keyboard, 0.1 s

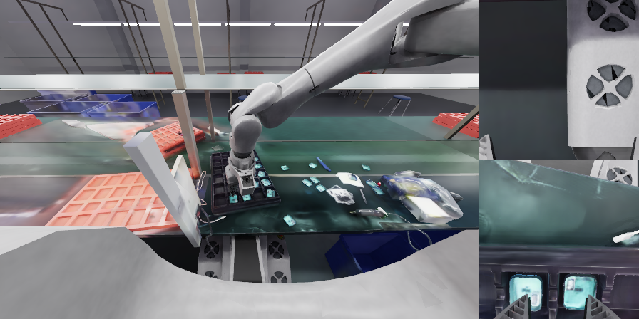R -1 466 354, -4 99 15, -98 0 -21, 46. L -264 806 54, 0 93 37, 100 0 -1, 118. Base. Camera 564, 0 63 78, 100 0 0

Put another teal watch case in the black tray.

R> d10 r4 s3 q1
